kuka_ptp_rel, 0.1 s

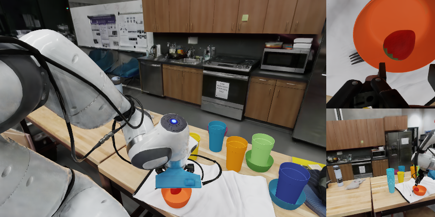R joints -8 -30 2 -176 37 159 -68, 342 -35 94, 29 16 -94, -47 88 1, 53. Camera -131 -300 660, 76 48 -43, 51 -86 -5

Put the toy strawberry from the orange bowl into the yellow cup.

PTP_REL {A1 2.62, A2 3.17, A3 -1.29, A4 0.45, A5 3.63, A6 3.05, A7 -2.04}
GRIP(53.5)
